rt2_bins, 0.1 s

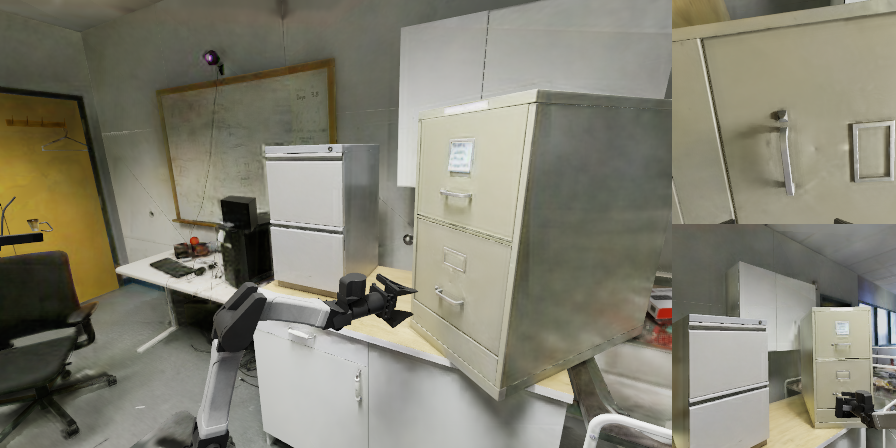R 505 -302 226, 89 -46 -6, 0 -13 99, 74. Camera -270 -538 663, 82 52 -24, 53 -85 -3

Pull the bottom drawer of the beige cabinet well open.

0 130 126 127 125 127 129 0
